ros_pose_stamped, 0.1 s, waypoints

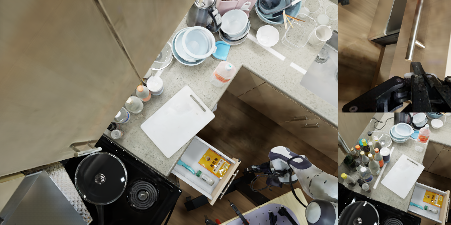R 307 -133 -41, 9 68 -73, 54 58 61, 0. Camera 702 173 1436, 7 -3 -100, -44 -90 0
pose: {position: {x: 0.3074, y: -0.1331, z: -0.0412}, orientation: {x: -0.280, y: -0.886, z: -0.364, w: 0.062}}
gripper: {position: 0.0000}

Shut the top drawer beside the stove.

pose: {position: {x: 0.3564, y: -0.1080, z: -0.0664}, orientation: {x: -0.290, y: -0.881, z: -0.373, w: 0.030}}
